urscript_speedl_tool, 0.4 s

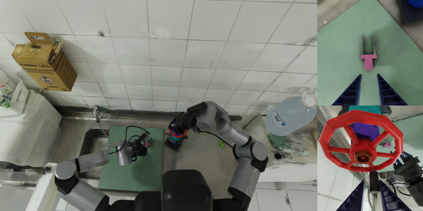R 55 916 370, -46 87 15, -30 0 -95, 28. L -110 1120 309, 32 87 38, 75 1 -66, 30. Camera 1170, -1 88 48, 100 1 0

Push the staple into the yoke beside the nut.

speedl(in_tool([-0.001, 0.000, 0.000, 0.00, 0.00, 0.00]), a=5) # right
rq_move(185) # right
speedl(in_tool([0.001, 0.000, 0.015, 0.00, 0.00, 0.00]), a=5) # left
rq_move(181) # left
